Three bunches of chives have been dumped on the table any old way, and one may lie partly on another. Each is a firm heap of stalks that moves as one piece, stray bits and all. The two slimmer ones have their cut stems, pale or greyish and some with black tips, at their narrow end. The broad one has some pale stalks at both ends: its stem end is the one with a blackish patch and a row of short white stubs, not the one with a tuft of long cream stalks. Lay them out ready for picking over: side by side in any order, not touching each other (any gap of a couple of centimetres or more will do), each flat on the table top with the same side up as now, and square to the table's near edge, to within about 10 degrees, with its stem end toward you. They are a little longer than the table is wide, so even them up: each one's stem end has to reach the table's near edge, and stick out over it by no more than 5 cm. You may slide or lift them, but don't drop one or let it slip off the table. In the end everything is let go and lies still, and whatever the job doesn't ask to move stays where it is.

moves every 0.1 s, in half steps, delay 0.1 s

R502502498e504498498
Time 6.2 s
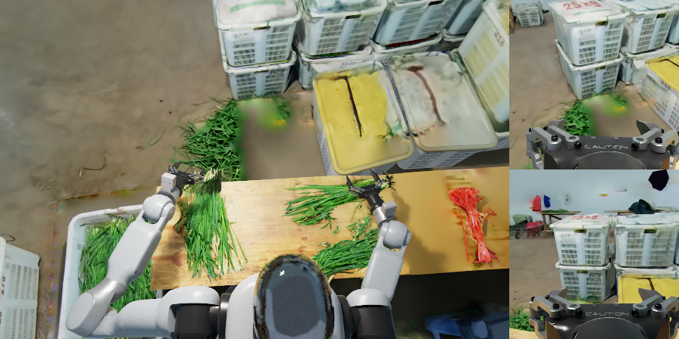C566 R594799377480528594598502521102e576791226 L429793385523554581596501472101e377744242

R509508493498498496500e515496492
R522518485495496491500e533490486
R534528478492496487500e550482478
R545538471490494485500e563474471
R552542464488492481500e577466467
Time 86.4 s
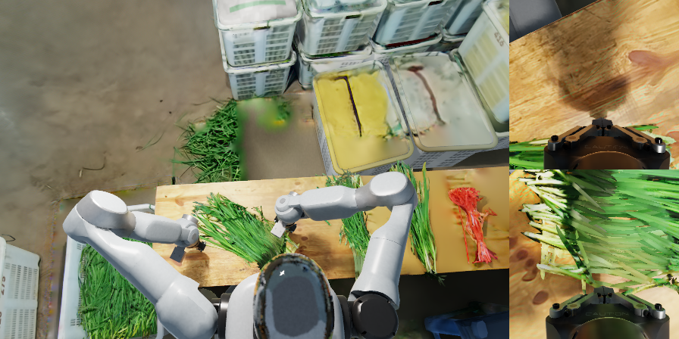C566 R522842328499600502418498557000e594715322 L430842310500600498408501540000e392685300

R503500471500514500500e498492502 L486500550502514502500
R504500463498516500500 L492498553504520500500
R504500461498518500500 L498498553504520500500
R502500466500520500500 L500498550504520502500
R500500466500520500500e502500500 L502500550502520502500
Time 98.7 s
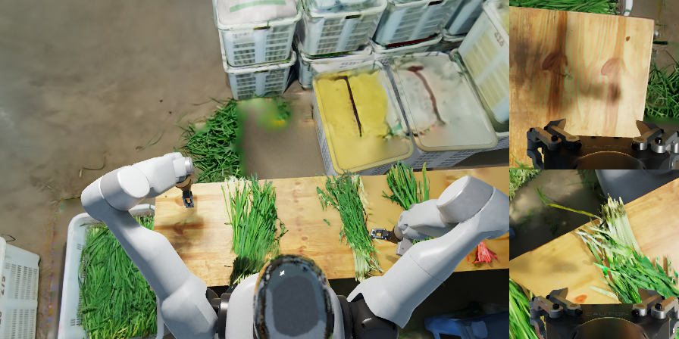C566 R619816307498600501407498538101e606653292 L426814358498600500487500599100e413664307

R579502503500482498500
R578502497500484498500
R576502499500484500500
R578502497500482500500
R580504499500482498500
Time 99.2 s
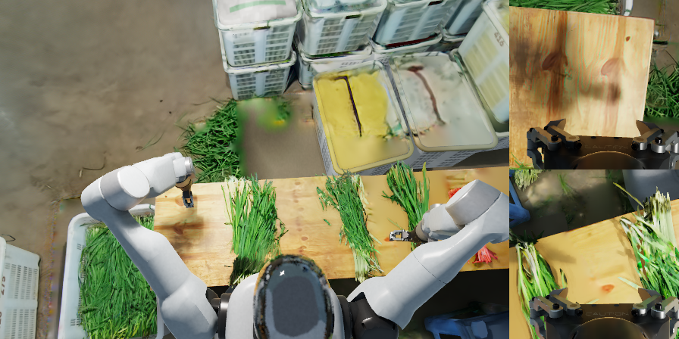C566 R637817307498600501402497522101e611656291 L426814358498600500487500599100e413664307

R580504499500484498500
R578502499500482500500
R574502499500484498500
R550502500500490498500
R538502502500492500500
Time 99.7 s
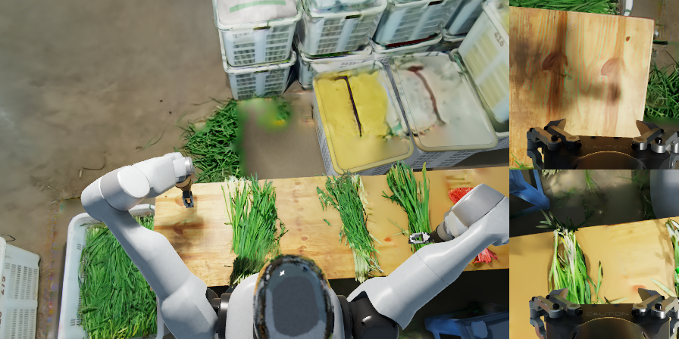C566 R654817306498600501400498507101e615661291 L426814358498600500487500599100e413664307

R536502500500490500500
R540500499500492498500
R530500499500494500500
R524502499500494500500
R522502497
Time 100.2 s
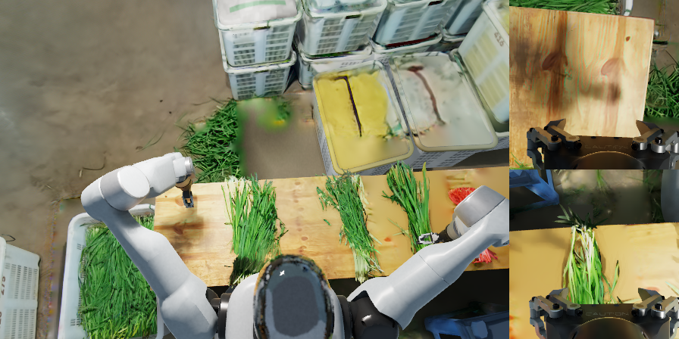C566 R662817307498600501400498500101e618663291 L426814358498600500487500599100e413664307

R518502500500496500500
R518500498
R516500498500496500500
R516502498
R510502499
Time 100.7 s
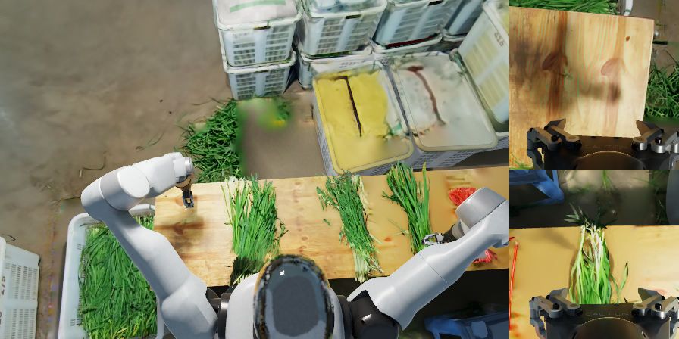C566 R666817307498600501400498497101e619665290 L426814358498600500487500599100e413664307

R504502498
hold
hold
R506530501498498500500
R512560503
R510550503
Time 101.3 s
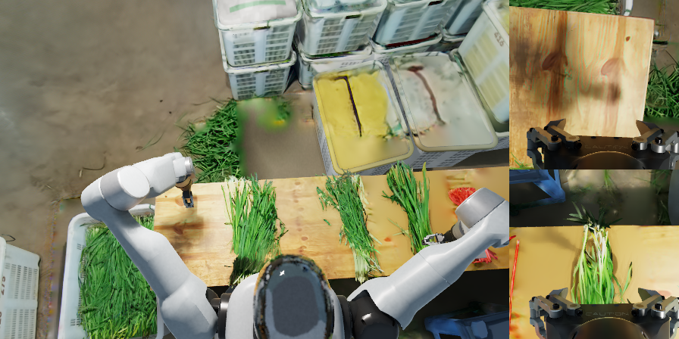C566 R667821307498600501400498496101e621668291 L426814358498600500487500599100e413664307

R511550505
R511558511
R508550501
R506542501
R505540506
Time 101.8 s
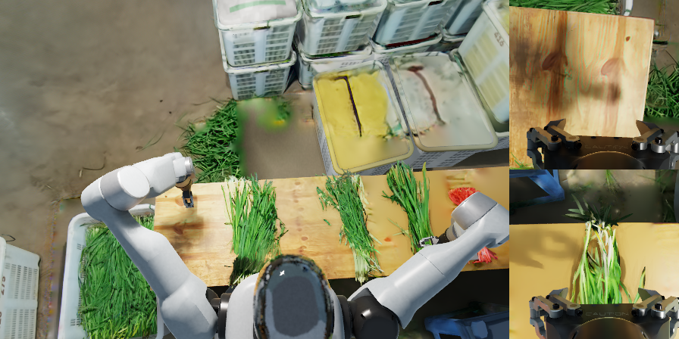C566 R669834307498600500400498496101e625680293 L426814358498600500487500599100e413664307

R500538500
R502530500
R500524504
R502520502
R500518502
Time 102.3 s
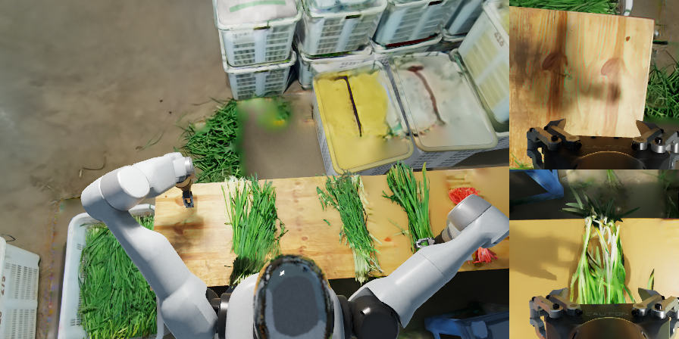C566 R669842307498600500400498496101e627687294 L426814358498600500487500599100e413664307

R502516502
R500514502
R500514502
R500510500
R502508502
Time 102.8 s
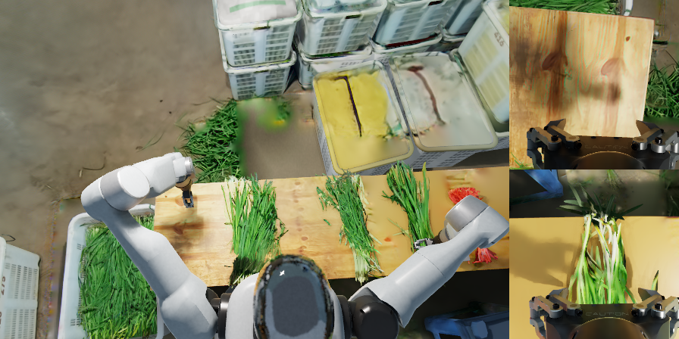C566 R669845307498600500400498496101e627690294 L426814358498600500487500599100e413664307

R502504502502500500460
R500502502502500500460
R500500500500500500460
R502498498500500498460
R500498500500500498460
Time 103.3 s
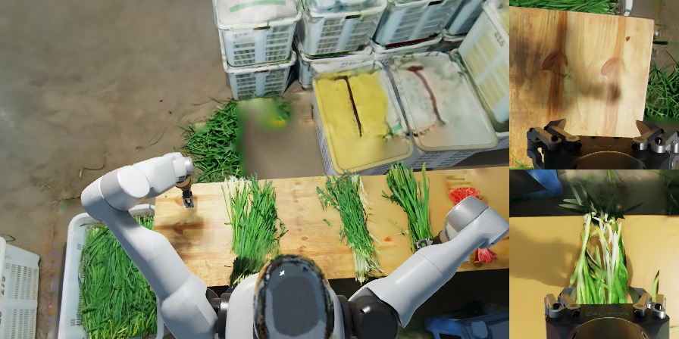C566 R669845308498600501400498496076e628690294 L426814358498600500487500599100e413664307

R500498500500500500460
hold
hold
hold
hold
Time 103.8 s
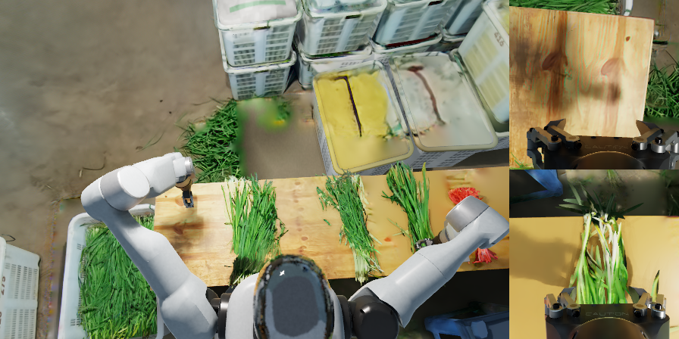C566 R669845308498600501400498496076e628690294 L426814358498600500487500599100e413664307

hold
R500498502500496500490
R501494506500492500490
R499496508500492500490
R499498510500492500490
R499502508500494500490
R498504504
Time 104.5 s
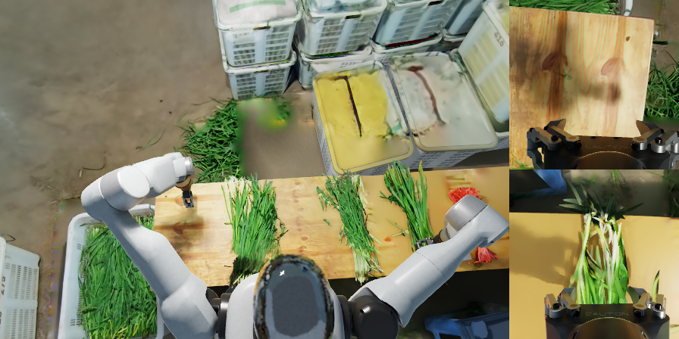C566 R670844308498600500400498491076e627690295 L426814358498600500487500599100e413664307

R496504502
R496502502
R496502502
R496502502
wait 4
R500498500500500500526
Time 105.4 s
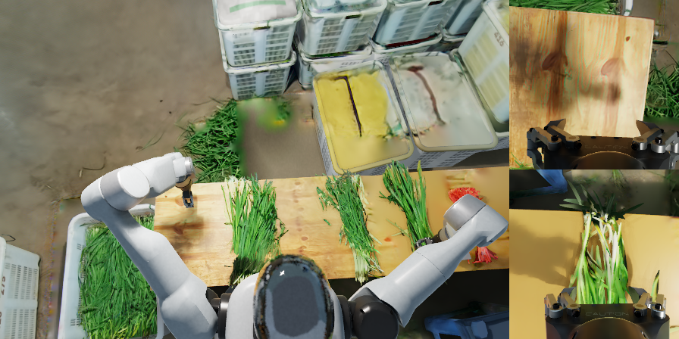C566 R669845309498600501401498490076e627689295 L426814358498600500487500599100e413664307

R500494500500500500526
R500454504500500500523
R503416506500500500508
R503398510
R501398506
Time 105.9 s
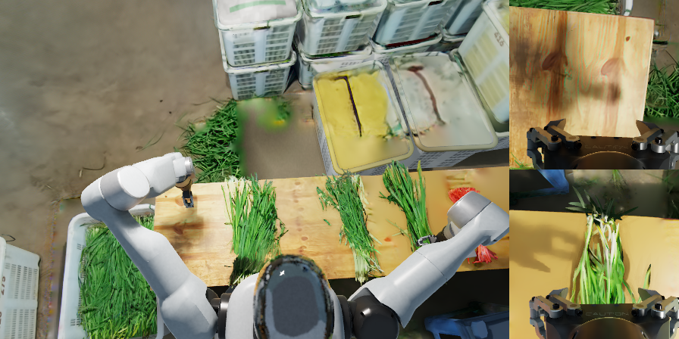C566 R669834310498600501401498489101e624681294 L426814358498600500487500599100e413664307

R500400504
R501400506
R502440502
R502478500
R499500492
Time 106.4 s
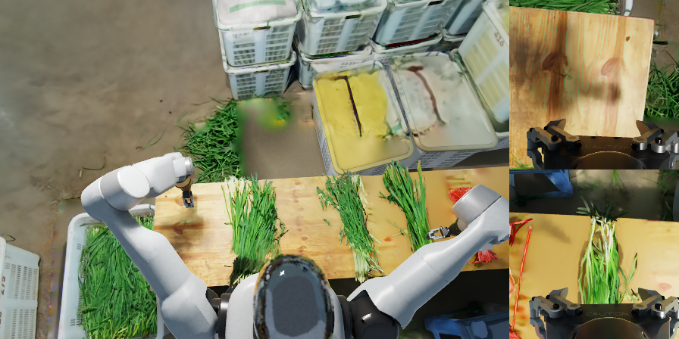C566 R669814312498600501401498489101e618666292 L426814358498600500487500599100e413664307

R499500494
hold
hold
hold
hold
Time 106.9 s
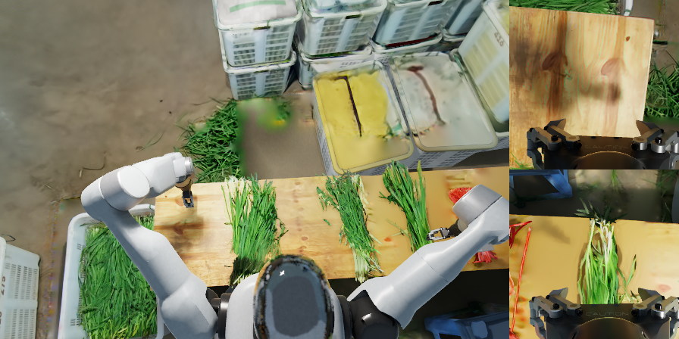C566 R669814311498600501401498489101e618666292 L426814358498600500487500599100e413664307

hold
hold
hold
hold
hold
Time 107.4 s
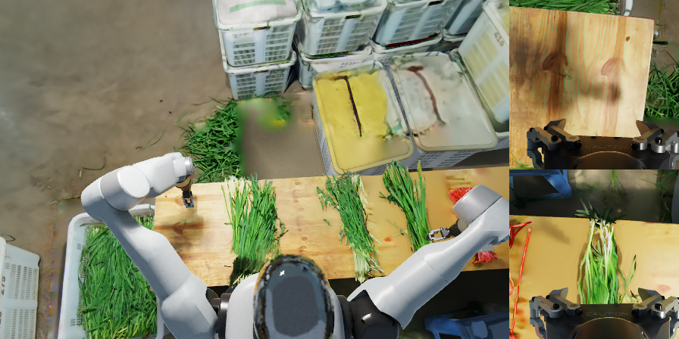C566 R669814311498600501401498489101e618666292 L426814358498600500487500599100e413664307

hold
hold
hold
hold
hold
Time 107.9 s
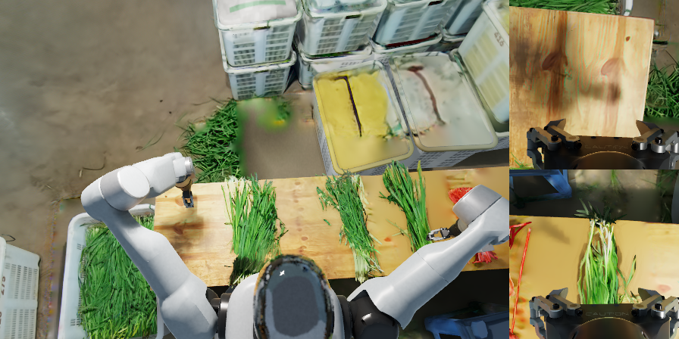C566 R669814311498600501401498489101e618666292 L426814358498600500487500599100e413664307

done
